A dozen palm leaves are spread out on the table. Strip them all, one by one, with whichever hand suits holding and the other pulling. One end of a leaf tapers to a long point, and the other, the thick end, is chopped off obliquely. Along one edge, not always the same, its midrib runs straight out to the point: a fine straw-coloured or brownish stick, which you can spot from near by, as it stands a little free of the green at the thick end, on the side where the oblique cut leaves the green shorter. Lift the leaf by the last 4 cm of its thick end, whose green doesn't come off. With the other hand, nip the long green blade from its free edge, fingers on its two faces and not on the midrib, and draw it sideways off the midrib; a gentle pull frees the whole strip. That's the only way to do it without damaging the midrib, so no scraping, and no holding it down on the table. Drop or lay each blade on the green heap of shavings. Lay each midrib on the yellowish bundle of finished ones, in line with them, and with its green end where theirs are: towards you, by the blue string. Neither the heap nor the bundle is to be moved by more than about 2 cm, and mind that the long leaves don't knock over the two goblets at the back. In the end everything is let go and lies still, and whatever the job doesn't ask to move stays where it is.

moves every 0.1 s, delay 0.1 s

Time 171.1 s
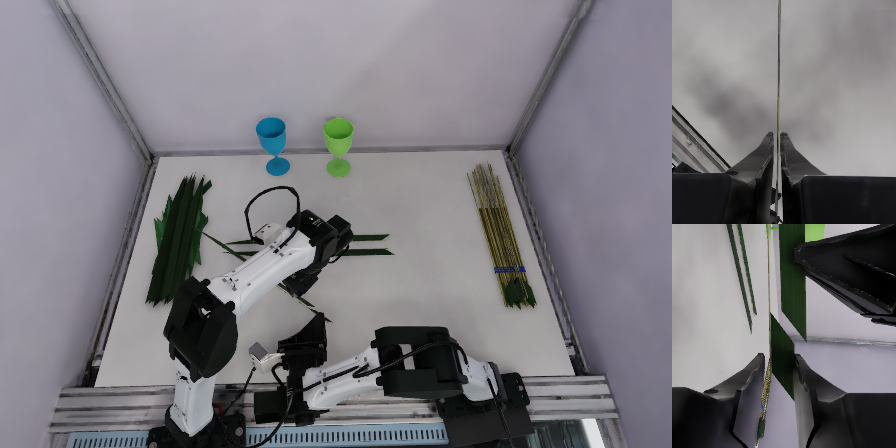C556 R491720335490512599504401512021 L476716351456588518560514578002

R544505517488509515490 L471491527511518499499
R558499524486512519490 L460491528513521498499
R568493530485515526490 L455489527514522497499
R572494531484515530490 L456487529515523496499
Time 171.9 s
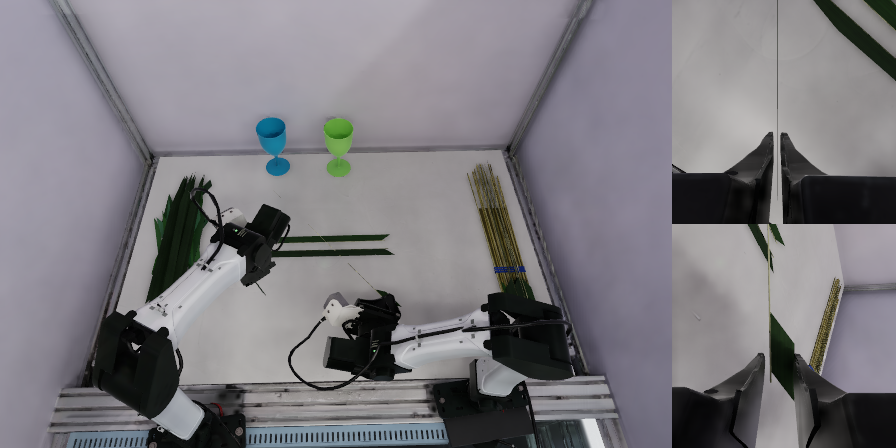C556 R529721347503536593538413533021 L453714360466585540579503561002

R569506520484504523490 L468495525513528491499
R565505519484502524490 L468495524513529491499
R556504517488500524490 L467496522513530490499
R548503516490498522490 L468496523514531490499
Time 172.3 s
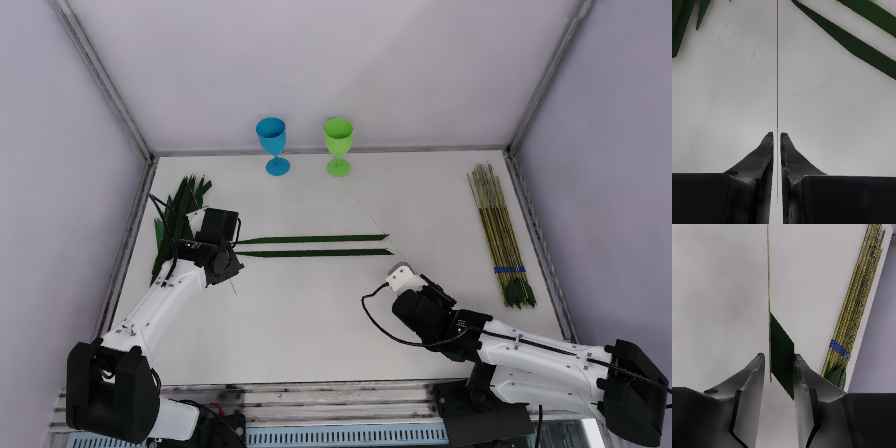C556 R560721354503552586568436536021 L436716363480584550589495545002

R540504514492495519490 L468498522513532489499
R535506513493494518490 L467500519513532489499
R536505513495494518490 L467502519513531490499
R536502515498494519490 L467508519512531490499
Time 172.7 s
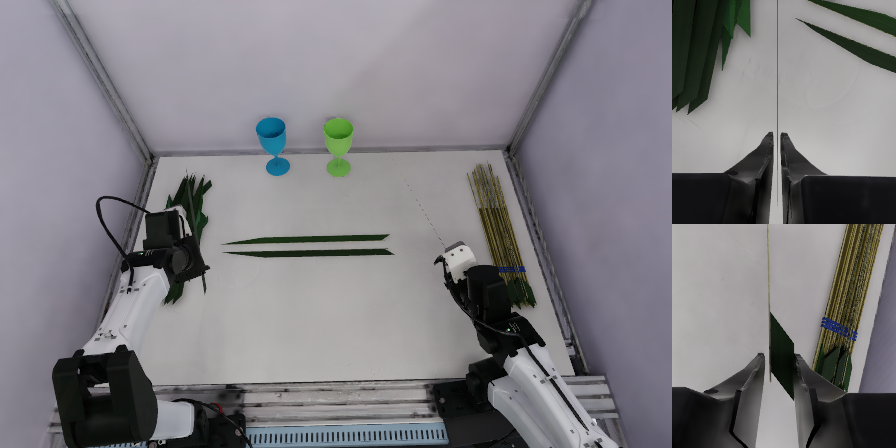C556 R579720358503555583583453528021 L422718365495583555594486530002

R548502517499499521490 L467516519509529490499
R560498522501503523490 L466517520509527490499
R571497524503508521490 L467512525511522492499
R577498525505512516490 L469509526511518494499
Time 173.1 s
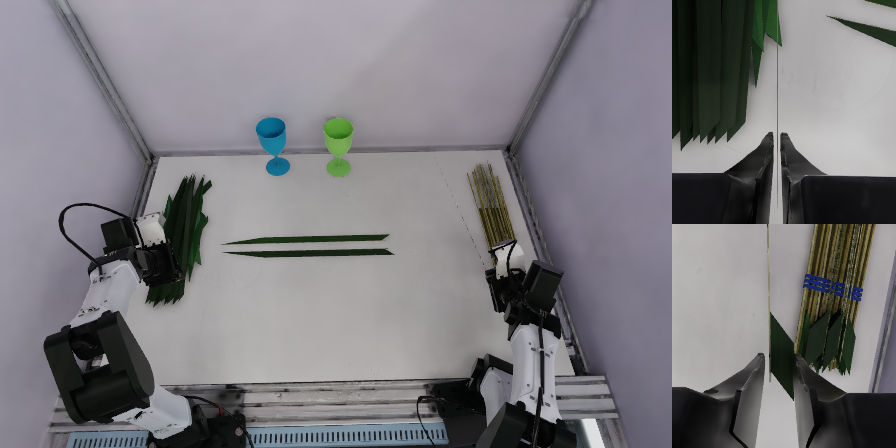C556 R602728357502567574596479516021 L407727366515583553596474513002

R561502523506509510490 L480508524510514496499
R547502523507507506490 L486506523509511497499
R529500521507503502490 L494501519508508497499
R519499518506501501490 L497496519509506498499
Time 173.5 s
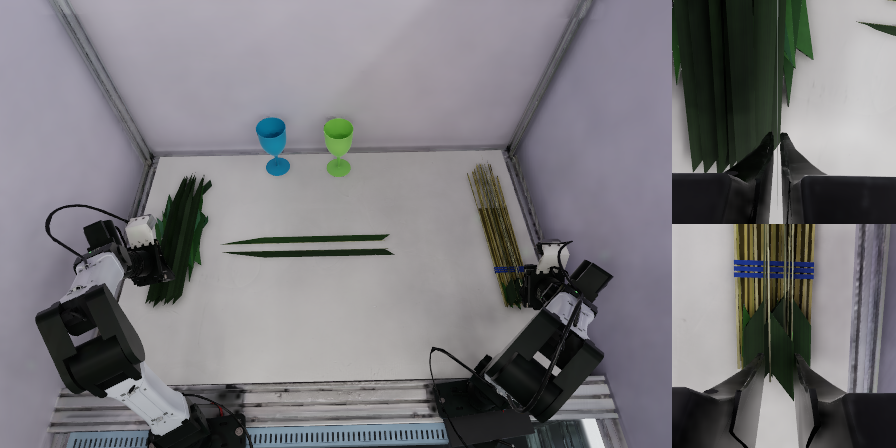C556 R619734359502570572600495502021 L399734369523583551596471505002

R513495514506500500490 L498492517510505498499
R511492513506500499490 L499490516510505498499
R510490512506500499490 L498490516510504498499
R509490511505500499490 L498490516509504498499
